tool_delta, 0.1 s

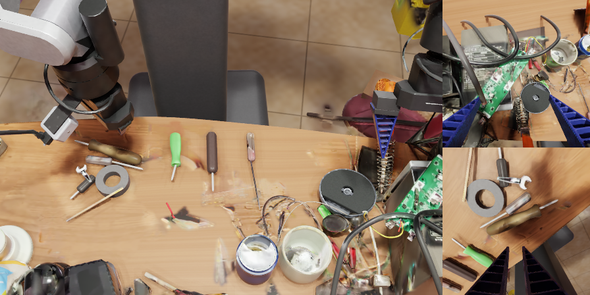R -194 684 456, 0 100 1, -72 0 69, 22. L 290 556 322, -7 84 -54, -99 0 12, 103. Camera 753, 0 86 52, 100 0 0

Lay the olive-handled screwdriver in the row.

R517517500500500518501 L500500500500500500500
